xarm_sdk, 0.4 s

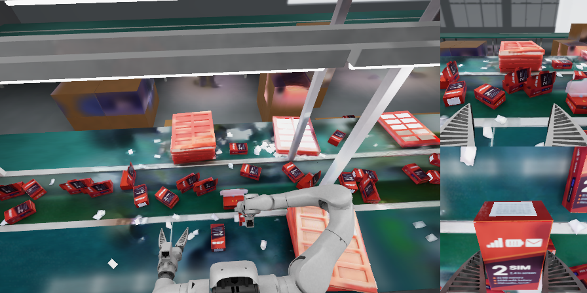R 468 -126 158, 39 -3 -92, 1 100 -3, 96. L 343 256 231, 93 -1 -36, -1 -100 0, 119. Camera -107 34 1324, 68 -3 -73, -6 -100 -2
right.set_servo_cartesian([468.2, -126.2, 158.1, -178.4, 23.2, -179.7])
right.set_gripper_position(677)
left.set_servo_cartesian([342.6, 256.2, 230.7, -179.4, -69.0, -1.3])
left.set_gripper_position(842)

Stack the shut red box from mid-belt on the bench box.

right.set_servo_cartesian([433.6, -69.0, 150.4, -179.7, 24.1, -180.1])
right.set_gripper_position(388)
